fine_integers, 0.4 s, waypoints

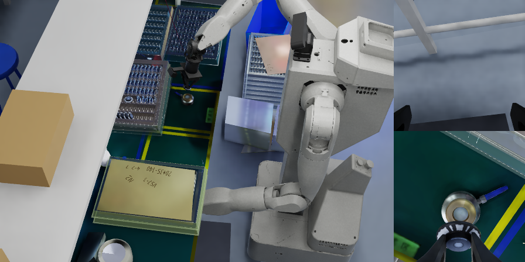R 553 -145 109, 18 12 -98, 54 -84 0, 23. L 604 285 -317, 79 6 -61, -2 -99 -14, 89. Base. Camera 220 1497 1830, 11 -62 -77, -98 -17 0
55340,-14459,10885,-29392,-8529,-3207,2261,60375,28484,-31703,-27175,1231,-13356,8878,0,0,0

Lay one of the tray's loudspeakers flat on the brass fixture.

55065,-14970,10426,-29423,-8602,-3223,1683,60365,28485,-31712,-27175,1231,-13356,8878,-18,-1,0
